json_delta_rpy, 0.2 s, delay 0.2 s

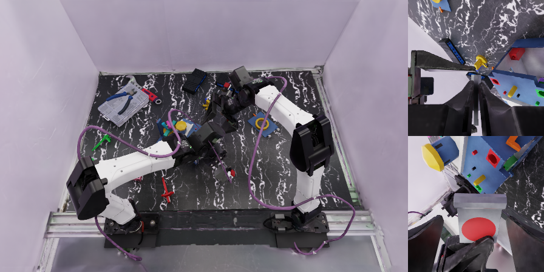R 307 10 186, -8 72 -69, -14 -69 -71, 77. L 252 2 182, 43 -46 -78, -35 72 -61, 5. Camera -178 29 962, 50 1 -87, -1 -100 -1

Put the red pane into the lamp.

{"right": {"position": {"x": 1.1, "y": -12.2, "z": 13.1}, "rotation": {"roll": -0.1, "pitch": 0.1, "yaw": -0.2}, "grip": 0.91}, "left": {"position": {"x": -0.4, "y": -0.9, "z": -0.2}, "grip": 0.00}}
